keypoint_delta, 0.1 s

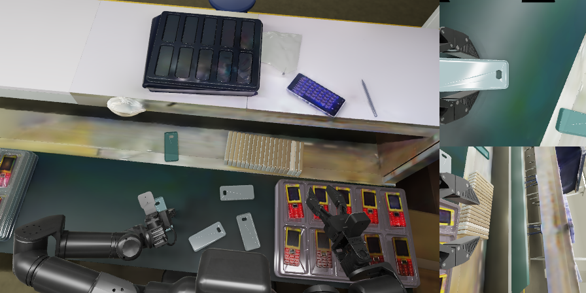R 350 1000 289, -21 39 90, 98 14 16, 61. L -207 1233 250, -13 94 31, 93 0 37, 60. Camera 1245, 2 91 41, 100 -2 0

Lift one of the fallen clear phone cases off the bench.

R445486525502520484458527480 L500498501487499495514500506
